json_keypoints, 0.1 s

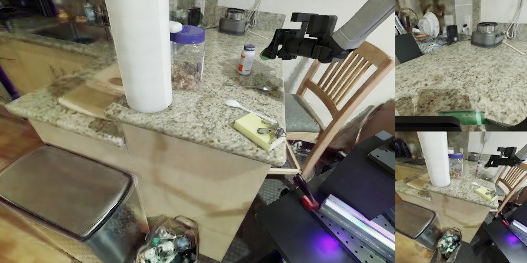R 511 -31 65, 98 -7 -19, -9 -99 -6, 69. Camera -31 614 328, 64 -39 -67, -47 -88 6
{"arm": {"points": [393.6, -21.9, 87.2, 515.0, 13.8, 67.3, 507.3, -75.2, 62.1]}}

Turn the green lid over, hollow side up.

{"arm": {"points": [383.3, -23.0, 59.4, 503.1, 12.4, 33.1, 497.4, -74.1, 33.9]}}
